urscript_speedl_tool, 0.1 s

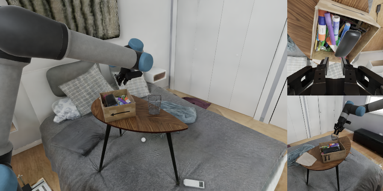R -134 360 926, -34 84 42, -80 -3 -59, 28. Camera 586, -1 44 90, 100 1 0

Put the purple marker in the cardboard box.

halt
